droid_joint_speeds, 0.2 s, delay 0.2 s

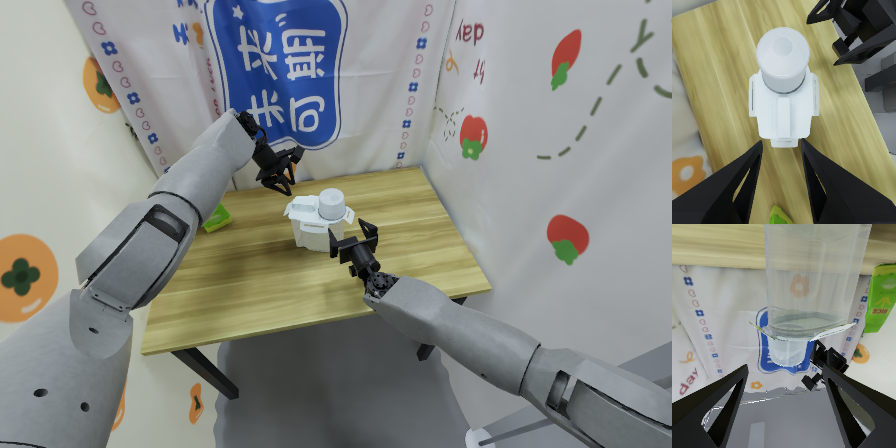R joints -42 -18 79 70 132 -19 25, 695 142 177, 86 51 -1, -51 86 0, 89. L joints 58 30 -43 -38 -11 -5 86, 774 317 234, 1 -48 -88, -100 1 -1, 46. Torso joints -227. Base. Head 10 49. Camera 152 68 815, 65 12 -75, 16 -99 -2

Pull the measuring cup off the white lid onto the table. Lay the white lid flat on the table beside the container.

[-0.23, 0.32, 0.09, -0.53, -0.27, -0.16, -0.17, 0.01, -0.04, -0.13, -0.04, 0.16, -0.03, -0.08, -0.13, 0.49, 0.000, 0.000, 0.000, 0.00, 0.00, 0.00]
